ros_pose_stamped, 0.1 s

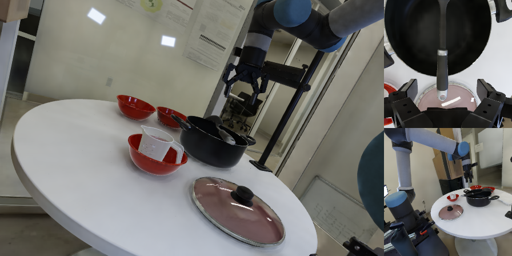R 562 -126 245, -11 -8 -99, -49 -86 12, 79. Camera 61 456 280, 73 -65 -24, -54 -75 39
pose: {position: {x: 0.5617, y: -0.1258, z: 0.2445}, orientation: {x: 0.965, y: -0.255, z: -0.042, w: 0.052}}
gripper: {position: 0.0786}

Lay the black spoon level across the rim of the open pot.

pose: {position: {x: 0.5617, y: -0.1268, z: 0.2642}, orientation: {x: 0.965, y: -0.255, z: -0.038, w: 0.053}}
gripper: {position: 0.0845}
